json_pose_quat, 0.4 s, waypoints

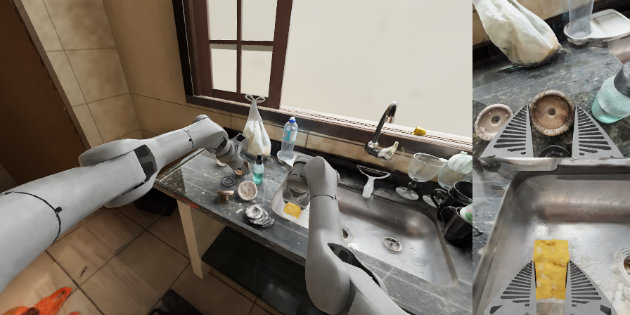R 659 -241 -66, 44 -19 -88, -47 -88 -5, 60. L 796 0 41, 57 -29 -77, -67 -70 -23, 82. Base. Camera 51 23 583, 84 0 -55, 0 -100 0
{"right": {"position": [0.659, -0.241, -0.066], "rotation": [0.038, 0.938, -0.240, 0.246], "gripper": 0.060}, "left": {"position": [0.796, 0.000, 0.041], "rotation": [0.018, 0.857, -0.386, 0.339], "gripper": 0.082}, "base": [0.000, 0.000, 0.000]}

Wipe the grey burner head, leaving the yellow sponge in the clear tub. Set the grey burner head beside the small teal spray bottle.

{"right": {"position": [0.660, -0.241, -0.071], "rotation": [0.040, 0.938, -0.243, 0.242], "gripper": 0.050}, "left": {"position": [0.796, 0.000, 0.039], "rotation": [0.018, 0.857, -0.387, 0.339], "gripper": 0.072}}
